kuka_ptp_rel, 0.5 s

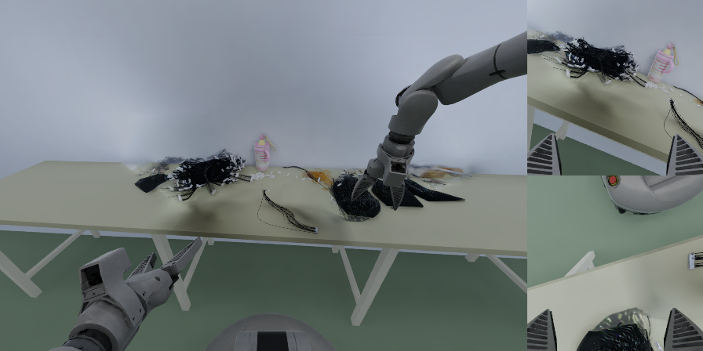R joints 66 -40 -160 -83 0 44 42, 406 -349 177, 14 -5 -99, 37 93 0, 119. L joints 141 -18 -9 -168 -18 32 -12, 214 250 176, 93 -2 -36, 11 -94 33, 119. Base. Camera -118 25 589, 86 0 -50, 0 -100 0

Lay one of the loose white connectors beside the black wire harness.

SET_base({forward 25.1, left 1.2, turn_left 1.17})
